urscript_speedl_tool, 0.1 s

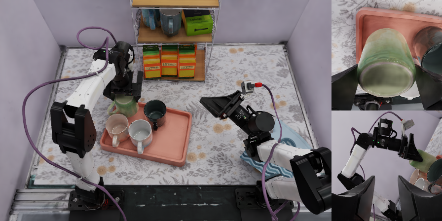R 112 709 452, -73 -29 62, 0 91 42, 37. L -178 827 541, 2 97 23, 100 -1 -8, 87. Camera 975, -2 86 50, 100 3 0

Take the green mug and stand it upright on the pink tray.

speedl(in_tool([-0.007, 0.000, 0.000, 0.00, 0.00, 0.00]), a=5) # right
rq_move(152) # right
speedl(in_tool([0.015, 0.091, -0.104, -0.48, -0.11, -0.19]), a=5) # left
rq_move(127) # left
